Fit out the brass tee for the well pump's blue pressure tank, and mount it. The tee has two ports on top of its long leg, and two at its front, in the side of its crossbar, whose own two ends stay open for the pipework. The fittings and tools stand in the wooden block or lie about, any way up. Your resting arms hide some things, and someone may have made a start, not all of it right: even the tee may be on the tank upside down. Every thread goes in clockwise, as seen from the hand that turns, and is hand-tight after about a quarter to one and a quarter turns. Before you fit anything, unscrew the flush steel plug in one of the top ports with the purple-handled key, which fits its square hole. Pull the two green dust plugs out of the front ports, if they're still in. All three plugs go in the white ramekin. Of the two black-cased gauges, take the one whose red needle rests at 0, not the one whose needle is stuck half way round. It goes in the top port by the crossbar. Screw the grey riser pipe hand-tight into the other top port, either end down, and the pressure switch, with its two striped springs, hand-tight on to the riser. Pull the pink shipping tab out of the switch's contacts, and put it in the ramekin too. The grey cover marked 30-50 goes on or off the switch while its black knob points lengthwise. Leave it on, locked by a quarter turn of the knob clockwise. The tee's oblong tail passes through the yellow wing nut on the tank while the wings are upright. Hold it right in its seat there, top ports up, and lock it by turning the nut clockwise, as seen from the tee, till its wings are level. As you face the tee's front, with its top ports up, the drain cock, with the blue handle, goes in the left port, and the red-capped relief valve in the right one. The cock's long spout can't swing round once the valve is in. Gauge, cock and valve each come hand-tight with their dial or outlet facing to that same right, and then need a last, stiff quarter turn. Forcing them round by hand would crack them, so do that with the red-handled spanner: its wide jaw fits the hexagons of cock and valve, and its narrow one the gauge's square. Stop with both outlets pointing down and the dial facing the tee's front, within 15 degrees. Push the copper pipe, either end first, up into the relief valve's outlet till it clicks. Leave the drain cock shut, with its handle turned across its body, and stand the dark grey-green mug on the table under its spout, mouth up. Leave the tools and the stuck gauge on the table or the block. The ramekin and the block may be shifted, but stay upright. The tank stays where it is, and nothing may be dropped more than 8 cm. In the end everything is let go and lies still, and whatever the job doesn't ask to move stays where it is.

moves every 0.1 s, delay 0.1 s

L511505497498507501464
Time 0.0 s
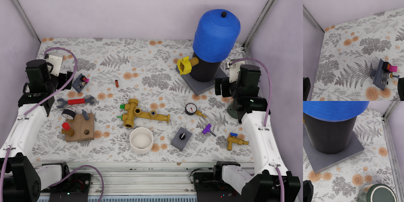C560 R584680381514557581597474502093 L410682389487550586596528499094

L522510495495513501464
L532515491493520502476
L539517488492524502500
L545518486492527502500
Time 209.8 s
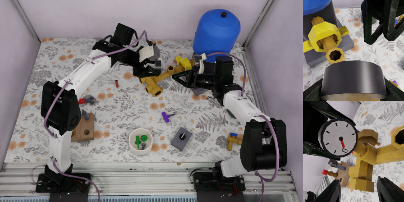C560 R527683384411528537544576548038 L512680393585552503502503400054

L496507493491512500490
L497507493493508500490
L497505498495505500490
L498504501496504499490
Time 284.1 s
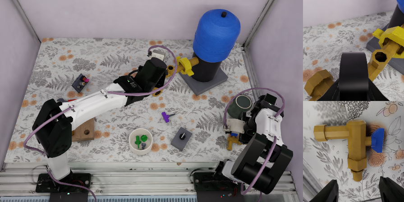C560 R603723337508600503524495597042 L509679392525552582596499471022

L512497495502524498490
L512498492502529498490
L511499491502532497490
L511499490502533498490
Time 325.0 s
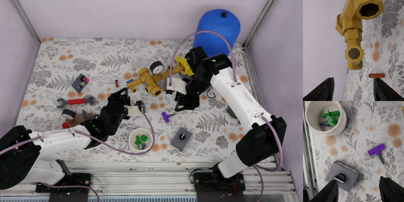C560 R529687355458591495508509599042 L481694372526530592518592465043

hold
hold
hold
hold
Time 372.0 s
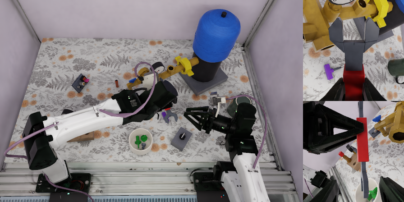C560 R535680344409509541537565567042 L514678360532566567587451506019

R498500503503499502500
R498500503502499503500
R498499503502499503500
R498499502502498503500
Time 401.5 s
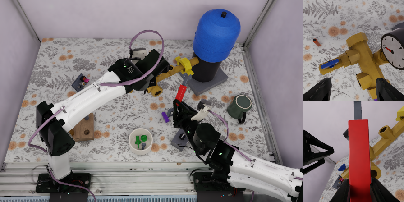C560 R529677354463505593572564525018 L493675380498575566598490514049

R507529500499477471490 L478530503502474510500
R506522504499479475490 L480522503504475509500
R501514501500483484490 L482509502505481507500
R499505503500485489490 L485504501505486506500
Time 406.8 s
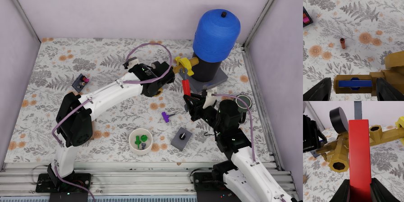C560 R538683364443522579581529551018 L484692385464569563586499551049

L502499503501500498460
L503497502501501498460
L503496501501501498463
L501496499501501500470
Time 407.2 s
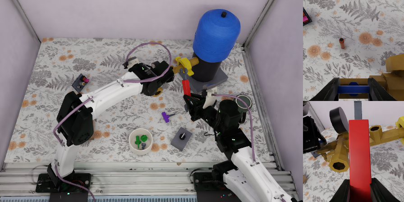C560 R538683364443522579581529551018 L484693386464570562586498551031

L501496500501501500470
L501496500501501500470
L501496500
L501496500
L501497500
L501496500
L501497500
L500497500
L500497500
L500497500
L500497500
L499497500
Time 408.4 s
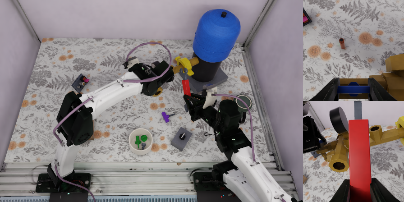C560 R538683364443522579581529551018 L484693386464570562586498551031

L499497500
L499498500
L500498500
hold
hold
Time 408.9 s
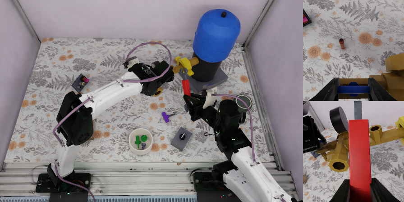C560 R538683364443522579581529551018 L484693386465570562586499550031

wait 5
L506497505502505498490
L511496508503510497490
L515495510503514496490
L516495510503512496490
L514497507502514496490
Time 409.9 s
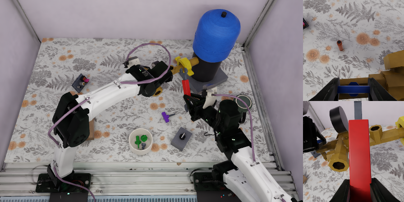C560 R538683364443522579581529551018 L484692387468569565590500544031

L511499505502516496490
L511500503501515496490
L509499502500512497490
L506499502500509498490
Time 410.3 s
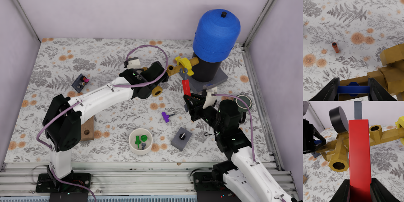C560 R538683364443522579581529551018 L484692387476568569594500533031

L503501501500507497490
L501502500499506497490
L501501501499504498490
L500500502499502498490
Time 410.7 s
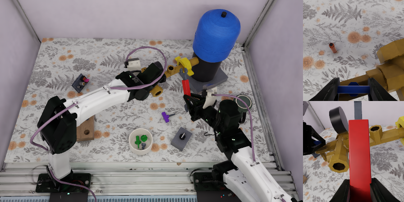C560 R538683364443522579581529551018 L485693386481568571596500526031

L500501502
L500501502
L500501502
L500501502
hold
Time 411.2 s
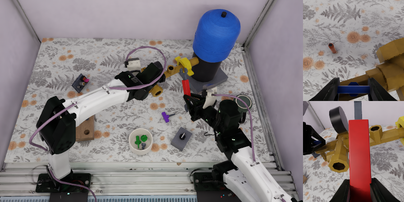C560 R538683364443522579581529551018 L484693386482569570597500525031

hold
hold
hold
hold
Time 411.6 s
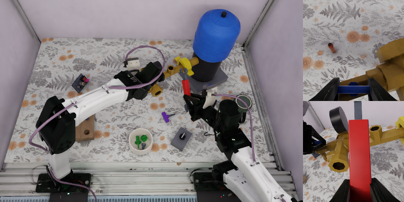C560 R538683364443522579581529551018 L484693386482569570597499525031

L507498502501509499490
L512496504502517498490
L512496503502524499490
L512496503502528500490
L512496502502530500490
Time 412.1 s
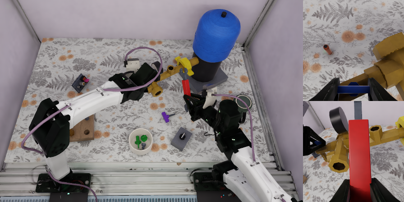C560 R538683364443522579581529551018 L485693386492569572599499512031

L511497501502531501490
L511497500501531501490
L510498500501532501490
L510498499501532501490
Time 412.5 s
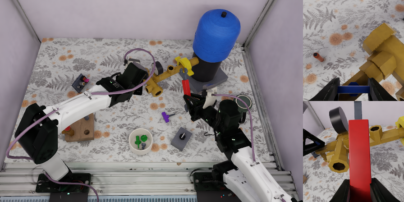C560 R538683364443522579581529551018 L485693386511569571599499485031

L509499498501533501490
L509500497501533502490
L508500496501533502490
L507501495501533502490
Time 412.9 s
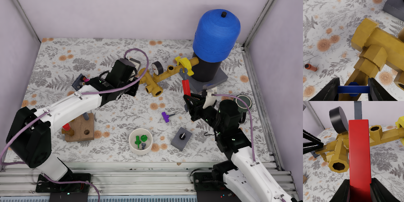C560 R538683364443522579581529551018 L486693386530569565591500458031

L507502494501533501490
L507503492501533501490
L506503491500534502490
L505503492500533501490
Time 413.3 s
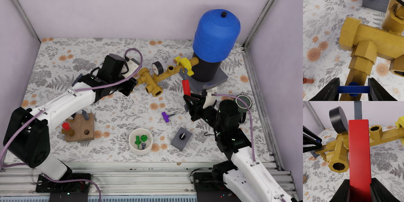C560 R538683364443522579581529551018 L486693386547569555575501434031

L503503494499532501490
L501503498498525501490
L500502501498519502490
L499501503498514501490
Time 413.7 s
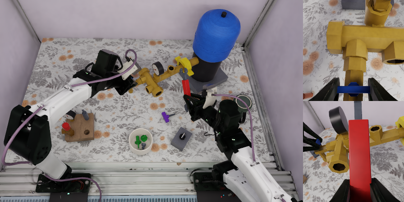C560 R538683364443522579581529551018 L487692385559568543557503418032

L499501504498509501490
L499502503498506501490
L499502502498505501490
L500502501498505501490
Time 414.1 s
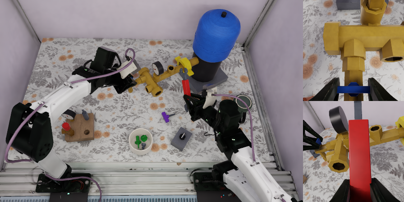C560 R538683364443522579581529551018 L487692386561568540552503415032

L500502501498505501490
L500502502498505500490
L500502501498505500490
L500502501498505500490
L500502501498504501490
L500502501498504501490
L500502502498504500490
L500502502498504500490
L500502501498504501490
L501501500499503500490
L502500498500501500490
L501500498
L501501498
L501501498
L501501498
L501501498
L501500498
L501500498500501500519
L501501498500501500519
L501500498500501500518
L502504499
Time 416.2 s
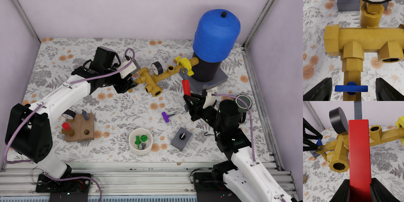C560 R538683364443522579581529551018 L487690386562567541552505415048

L502511499496501501500
L502513499496500501500
L502513499496500501500
L496511495494500502500
L491509492493500502500
